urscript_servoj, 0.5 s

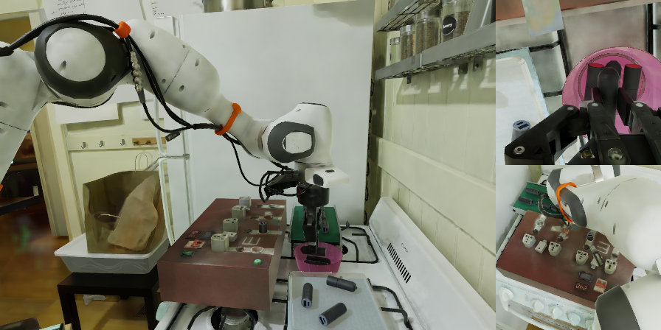R joints 12 31 -11 -93 4 123 43, 682 36 69, -1 -2 -100, 69 73 -2, 20. Camera 278 -530 420, 38 90 -20, 92 -39 -4
servoj([0.2120, 0.5447, -0.1845, -1.6298, 0.0776, 2.1492, 0.7549])
rq_move(196)

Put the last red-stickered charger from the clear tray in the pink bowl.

servoj([0.2109, 0.5716, -0.1847, -1.6013, 0.0855, 2.1702, 0.7865])
rq_move(255)
